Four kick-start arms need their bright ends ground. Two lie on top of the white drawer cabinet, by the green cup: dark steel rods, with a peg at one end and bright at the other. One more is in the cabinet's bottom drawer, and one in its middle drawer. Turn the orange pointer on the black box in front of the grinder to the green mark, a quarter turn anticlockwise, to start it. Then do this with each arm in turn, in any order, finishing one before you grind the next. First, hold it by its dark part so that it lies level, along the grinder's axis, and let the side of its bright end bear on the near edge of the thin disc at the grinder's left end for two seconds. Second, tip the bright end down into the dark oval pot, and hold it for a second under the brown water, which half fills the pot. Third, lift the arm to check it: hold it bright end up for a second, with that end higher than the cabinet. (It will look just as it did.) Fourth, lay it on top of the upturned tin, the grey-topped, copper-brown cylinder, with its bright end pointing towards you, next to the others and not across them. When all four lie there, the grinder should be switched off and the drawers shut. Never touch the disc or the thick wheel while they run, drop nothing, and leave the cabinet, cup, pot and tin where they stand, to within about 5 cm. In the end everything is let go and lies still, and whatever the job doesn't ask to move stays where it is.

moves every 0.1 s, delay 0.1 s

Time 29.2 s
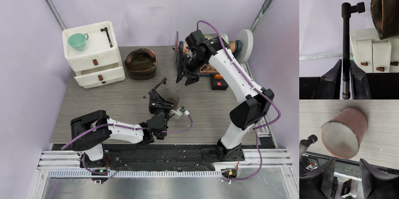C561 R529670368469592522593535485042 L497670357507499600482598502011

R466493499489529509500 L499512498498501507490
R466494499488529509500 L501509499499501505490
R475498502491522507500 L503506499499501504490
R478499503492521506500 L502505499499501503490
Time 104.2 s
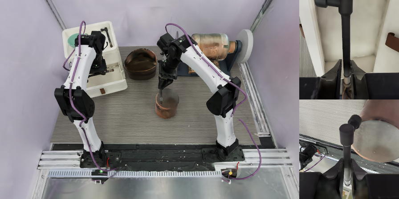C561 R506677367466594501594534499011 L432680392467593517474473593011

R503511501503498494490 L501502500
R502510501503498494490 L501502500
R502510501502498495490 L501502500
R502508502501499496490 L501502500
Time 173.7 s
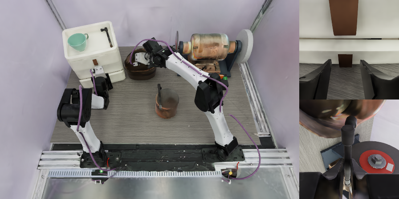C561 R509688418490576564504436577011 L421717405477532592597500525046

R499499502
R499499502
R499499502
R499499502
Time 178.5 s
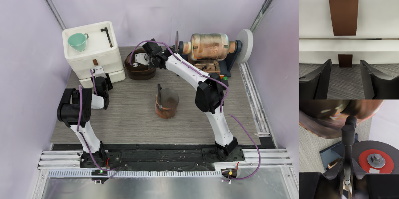C561 R509688418491575566504434575011 L421717405477532592597500525046

R501495481
R501496481
R502497481497501501490
R502497481497501501490
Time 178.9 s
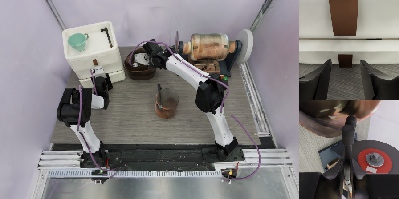C561 R509687418491574567503433574011 L421717405477532592597500525046

R502498482496501501490
R501505484495501500490
R501518485492501499490
R500528487490500498490
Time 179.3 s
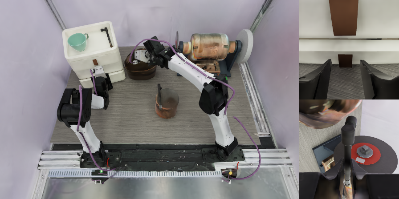C561 R509679416489569571505429570011 L421717405477532592597500525046

R501529489490501497490
R501522492492500498490
R499517496494500499490
R498514499496499500490
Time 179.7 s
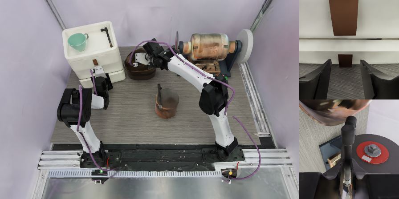C561 R510683414492573568505433574011 L421717405477532592597500525046

R497512500497499500490
R497510501
R498509502
R499505502
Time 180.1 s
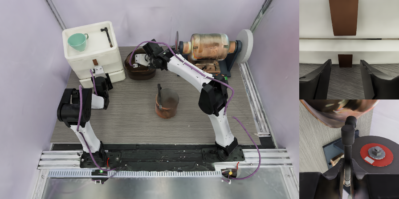C561 R509686413491575565505435576011 L421717405477532592597500525046

hold
R501496501
R501495501
R501495501
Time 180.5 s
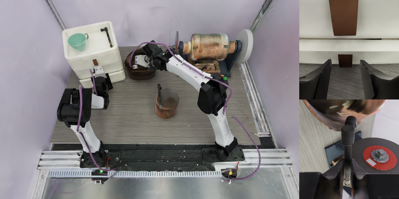C561 R509687413491576565504435576011 L421717405477532592597500525046

R501495501
R501495501
R501496501
R501496501
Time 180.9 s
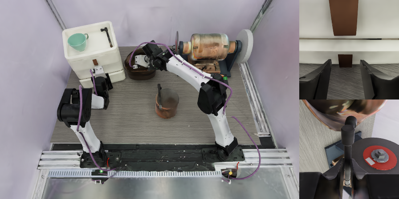C561 R509687413491576565504435576011 L421717405477532592597500525046

R501496501
R501496501
R501496501
R501496501
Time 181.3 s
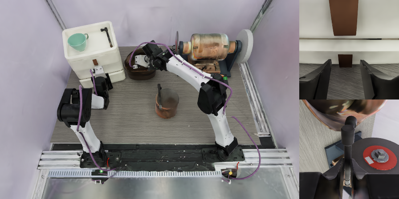C561 R509687413491576565504435576011 L421717405477532592597500525046

R501496501
R501496501
R500496501
R500496501
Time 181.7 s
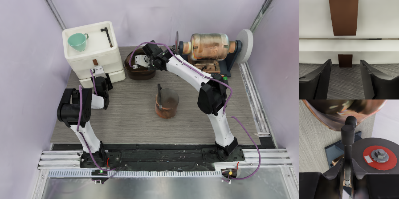C561 R509687413491576565504435576011 L421717405477532592597500525046

R500497500
R500497500
R500497500
R501497500
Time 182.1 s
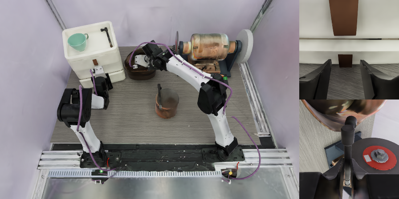C561 R509687413491576565505435576011 L421717405477532592597500525046

R501497500
R501497500
R501498500
R501498500
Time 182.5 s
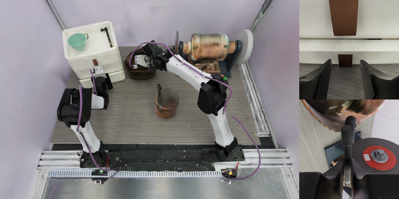C561 R509687413491576565505435576011 L421717405477532592597500525046

R501498500
R500498500
R500498500
R500498500
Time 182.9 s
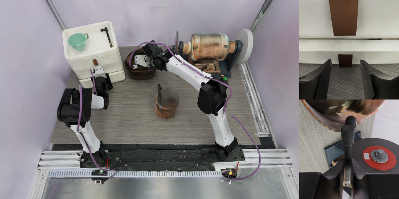C561 R509687413491576565505435576011 L421717405477532592597500525046

R501498500
R501498500
R501498500
hold
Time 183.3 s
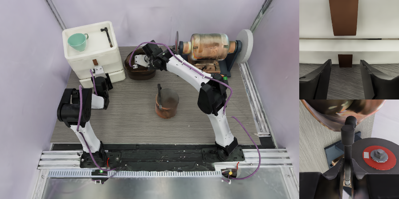C561 R509687413491575565505435576011 L421717405477532592597500525046

hold
hold
hold
hold
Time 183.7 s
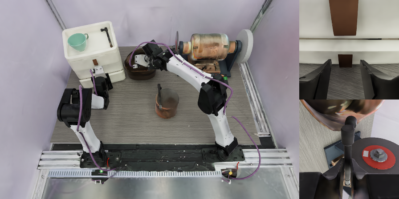C561 R509686413491575565505435576011 L421717405477532592597500525046

hold
hold
hold
hold
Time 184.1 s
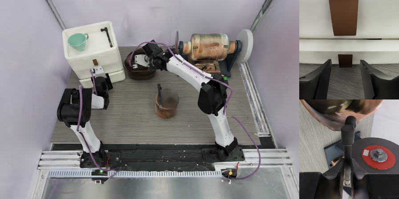C561 R509686413491575565505435576011 L421717405477532592597500525046

hold
hold
hold
hold
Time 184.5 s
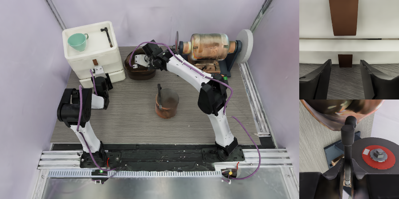C561 R509686413491575565505435576011 L421717405477532592597500525046

hold
hold
hold
hold
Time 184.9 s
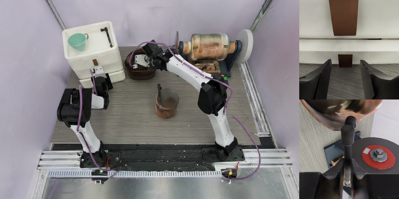C561 R509686413491575565505435576011 L421717405477532592597500525046

hold
hold
hold
hold
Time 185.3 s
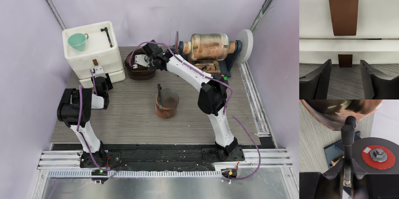C561 R509686413491575565505435576011 L421717405477532592597500525046

hold
hold
hold
hold
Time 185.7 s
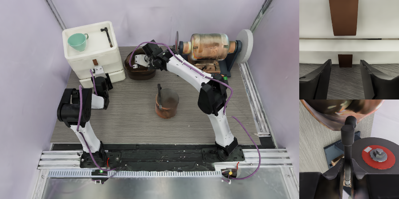C561 R509686413491575565505435576011 L421717405477532592597500525046

hold
hold
hold
hold
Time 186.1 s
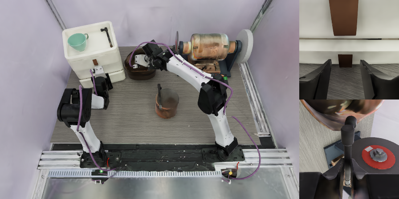C561 R509686413491575565505435576011 L421717405477532592597500525046

hold
hold
R498487493498500501490 L500500500500500500460
R497474487497500502490 L500500500500500500460
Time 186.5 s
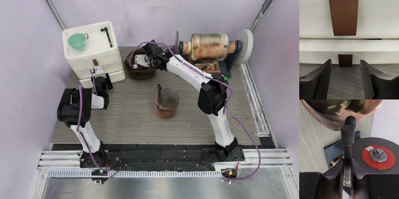C561 R509686413491575565505435576011 L421717405477532592597500525033

R497466484497500503490 L500500499500500500467
R488459484497500510490 L501500500500501500480
R481463483496500515490 L501500500500501500480
R475472481494499521490 L502503495500500500480
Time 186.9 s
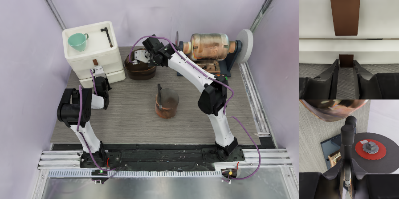C561 R509674412489574566508434575011 L421717405476532592597500525020

R470481481492498526490 L503506490
R467489480489497528490 L506508480
R465486480489497531490 L507509471498500500490
R464479481489496533490 L509510461496499499490
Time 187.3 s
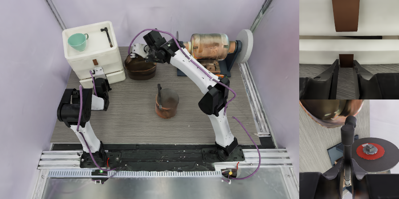C561 R504670408475574562520441579011 L421717403477530593597500524020

R463470482491496534490 L510511454493499499490
R460467488492495536490 L511513450490499499490
R458466495493495537490 L511515448488498498490
R456471507493495538490 L511516447484498498490
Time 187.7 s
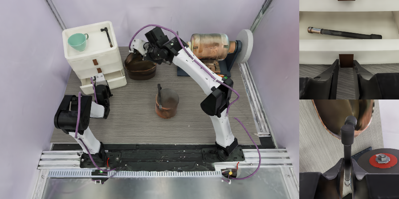C561 R496666403457571555531455583011 L425717391477532592597500524020

R456476517493495538490 L511517445481498497490
R456480527494494539490 L512511449481499496490
R453486535495493539490 L512504453483499496490
R452495539494491538490 L509504466487499497490
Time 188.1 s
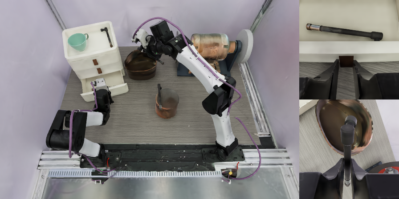C561 R491660409439559554544469584011 L428717378478544587597500524020

R451503540493489537490 L505504478491499498490
R456509537492487534490 L502504489495499499490
R461507534493486533490 L501503494497499500490
R466510527493487529490 L501503494
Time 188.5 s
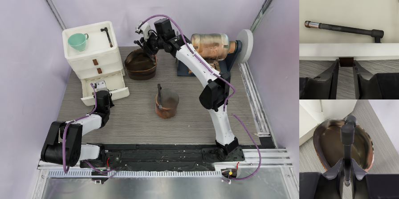C561 R485668421426547549549487586011 L429717374479549585597500524020

R470515521493487525490 L501503494
R472522513493488519490 L501503495
R474532506492489514490 L501503496
R477534502492490511490 L500503497
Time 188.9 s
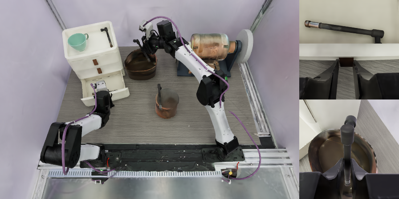C561 R482674427420540545548499587011 L430717374479550584597500525020

R479539499491490508490 L500503498
R482542499490491506490 L500503498
R483544498490491505490 L499503498
R484539498491491505490 L499503499
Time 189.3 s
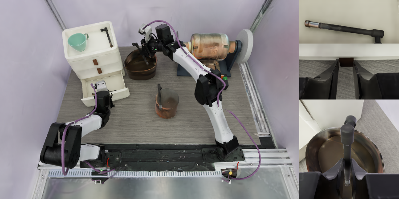C561 R480683428420542542548504588011 L430717373479550584597499525020

R485532497492492505490 L499502499
R485524497493492506490 L499503499
R485519496494492506490 L499503499
R485517497494492506490 L499502499
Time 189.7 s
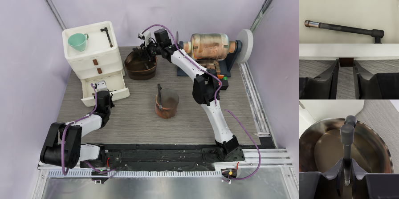C561 R480691429421545540548506588011 L430717373479550584597499525020

R485516497495492506490 L499502499
R485514496495492506490 L499502499
R486513495495492506490 L499502499
R486512495495492506490 L499502499
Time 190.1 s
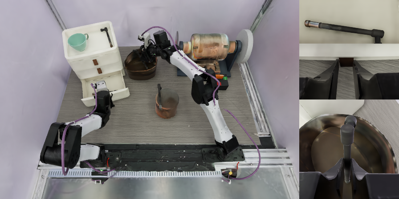C561 R480694429421547540548507587011 L430717373479550584597499525020

R486510495495492506490 L500502499
R486509495495492507490 L500502499
R486507494495492507490 L499502499
R487506494496492507490 L500502499
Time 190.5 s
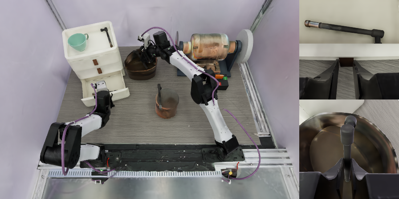C561 R479695430421547539548507587011 L430717373479550584597499525020

R486505494496492507490 L500502499
R486505494496492507490 L500502499
R487505494496492507490 L500502499
R490502493497493506490 L499502499
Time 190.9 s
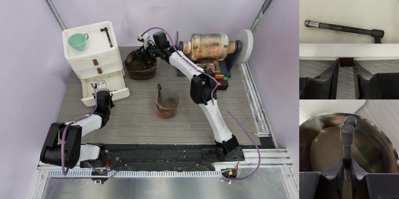C561 R478698430420547537547510588011 L430717373479550584597500525020

R492496493498494505490 L500502499
R494490495500495504490 L500502499
R496490498501496503490 L500502499
R498493499502498502490 L500502498
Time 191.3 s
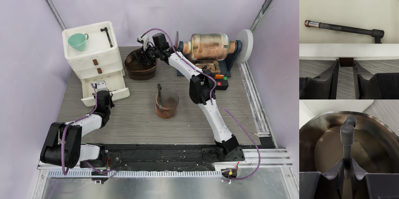C561 R476697428416544532542514590011 L430717373478550584597500525020

L500502498
R502505500 L500502498
R503507499 L500502498
R504508498498501498490 L500502498
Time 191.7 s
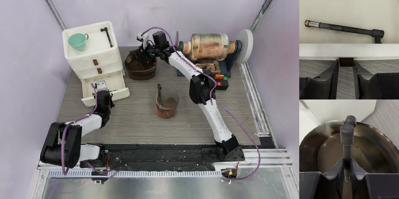C561 R475695428415541532540513591011 L430717373478550584597500525020

R504508498498501498490 L500502499
R503507499 L499502498
R502501500 L499502499
R501496501 L500502498
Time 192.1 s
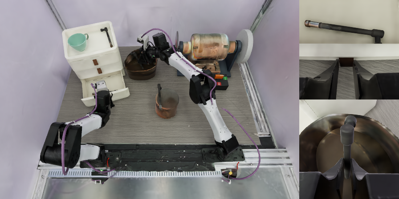C561 R476698428415543531541514590011 L430717373478550584597500525020

R501496501 L500502499
R501496500 L499502499
R501496500 L500502499
R501496500 L500502499
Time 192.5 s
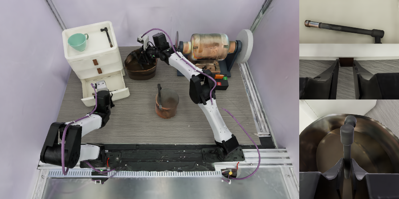C561 R476698428415543531541514590011 L430717373478550584597500525020

R501496500 L500502499
R501496500 L500501499
R501496500 L500502498
R500496500 L500502499
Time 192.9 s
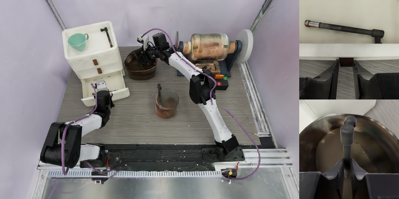C561 R476698428416543532541514590011 L430717374478550584597500525020

R500496500 L500501499
R500496500 L500501499
R500496500 L500501499
R499495500
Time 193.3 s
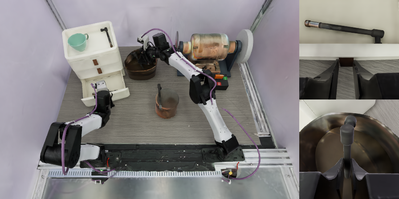C561 R476698428416544532542514590011 L430717374478550584597500525020

R499495500
R499495500
R499495500 L499501499
R499495500 L500501499
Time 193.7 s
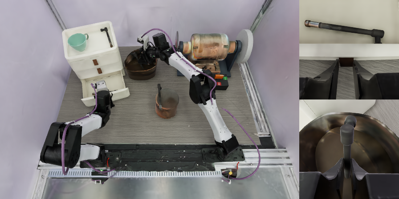C561 R476698428416544532542514590011 L430717374478550584597500525020

R499495500
R499495500
R499496500
R499496500
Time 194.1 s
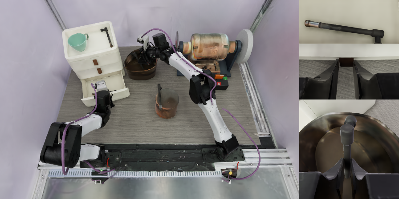C561 R476698428416544532542514590011 L430717374478550584597500525020

R499496500
R499496500
R499496500
R499496500
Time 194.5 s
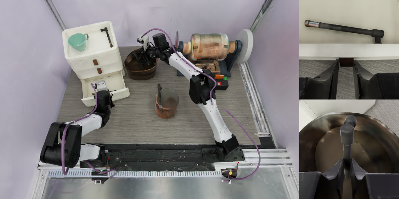C561 R476698428416544532542514590011 L430717374478550584597500525020

R500496500
R500496500
R500496500
R500497500
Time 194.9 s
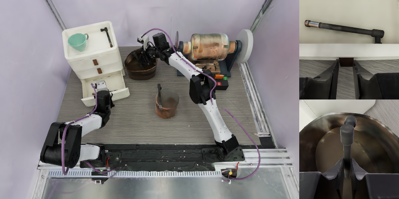C561 R476698428416544532542514590011 L430717374478550584597500525020

hold
hold
hold
R499502500
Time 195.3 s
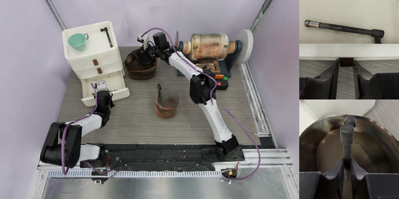C561 R476697428416544532542514590011 L430717374478550584597500525020

R500502500
R500502500
R500502501
R500502501
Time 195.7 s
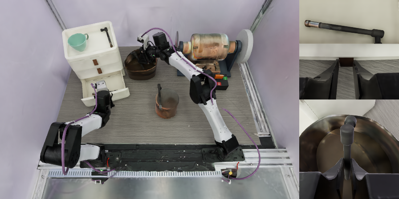C561 R476697428416544532542514590011 L430717374478550584597500525020

hold
hold
hold
hold
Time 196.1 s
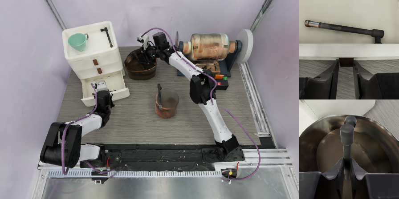C561 R476697428416544532542514590011 L430717373478550584597500525020

hold
hold
hold
hold
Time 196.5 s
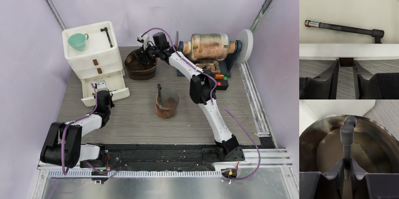C561 R476697428416543532542514590011 L430717373478550584597500525020

hold
R500503500
R500504500
R500504500
